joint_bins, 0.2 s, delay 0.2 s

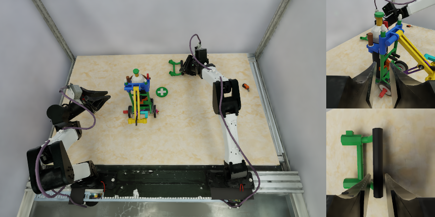R joints 12 146 117 -9 -16 31, 626 -125 25, 69 42 -59, 1 -82 -57, 24. L joints 17 72 24 73 70 -23, 309 228 247, 58 -81 14, -81 -58 0, 23. Camera -158 -46 946, 49 4 -87, 1 -100 -4

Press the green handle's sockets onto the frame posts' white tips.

128 128 128 128 128 128 68 128 128 128 128 128 128 62
